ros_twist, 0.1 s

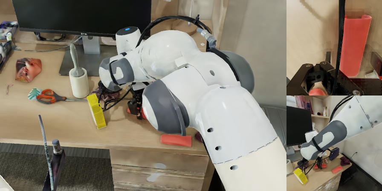R 680 147 21, -12 -14 -98, 81 -59 -1, 68. Camera -137 266 936, 70 -10 -71, -14 -99 0

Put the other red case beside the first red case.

twist: {linear: {x: 0.007, y: 0.001, z: -0.001}, angular: {x: 0.00, y: 0.00, z: 0.00}}
gripper: {position: 0.027}
